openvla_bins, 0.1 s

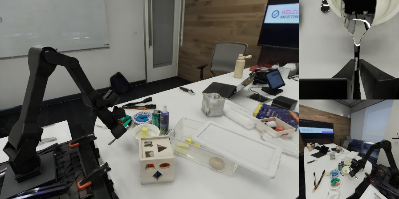R -154 170 844, 37 69 62, 57 36 -74, 5. Camera 630, -2 -90 -44

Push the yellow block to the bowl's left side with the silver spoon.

127 131 129 125 126 130 0
